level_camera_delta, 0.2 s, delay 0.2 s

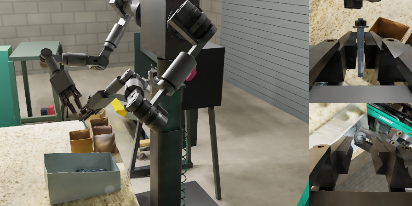R -368 610 1594, 51 64 -57, 81 -58 7, 25. L -335 642 1561, -64 69 33, 61 20 77, 9. Base. Camera 889, 0 34 94, 100 0 0

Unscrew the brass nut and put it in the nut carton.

R507512494497496504502 L500500500500500500491 B500500500
